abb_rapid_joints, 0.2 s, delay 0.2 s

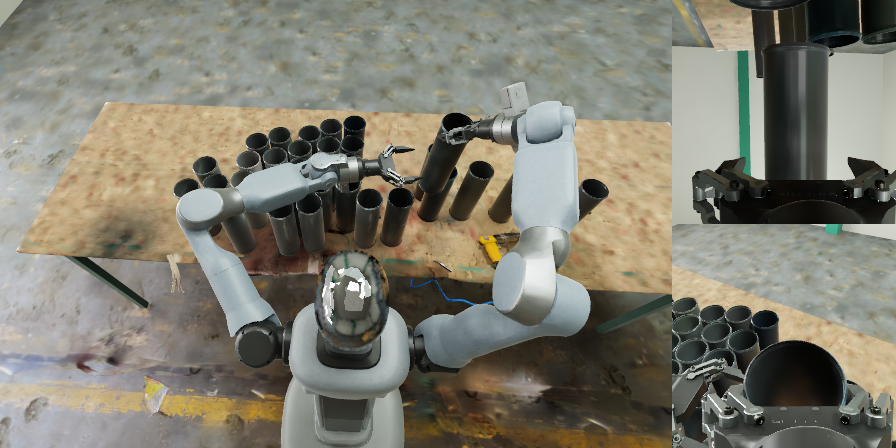R joints -59 -76 18 82 134 -33 -54, 539 -264 536, 64 37 -67, 49 -87 -1, 87. L joints 121 59 -96 -94 71 10 -23, 520 -195 424, 18 -98 -3, 98 18 7, 103. Camera -198 14 1224, 53 3 -85, 4 -100 -1
T_ROB_R: MoveAbsJ [-58.9,-76.2,18.4,82.1,134.1,-33.1,-53.5], vmax, fine, tool0;
T_ROB_R: g_MoveTo 87.2;
T_ROB_L: MoveAbsJ [121.2,59.3,-95.9,-93.6,71.1,9.7,-22.6], vmax, fine, tool0;
T_ROB_L: g_MoveTo 102.9;

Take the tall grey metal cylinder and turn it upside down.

T_ROB_R: MoveAbsJ [-58.8,-76.2,18.4,82.1,134.1,-33.0,-53.6], vmax, fine, tool0;
T_ROB_R: g_MoveTo 46.1;
T_ROB_L: MoveAbsJ [122.3,63.8,-96.8,-90.3,69.8,9.6,-21.5], vmax, fine, tool0;
T_ROB_L: g_MoveTo 103.2;
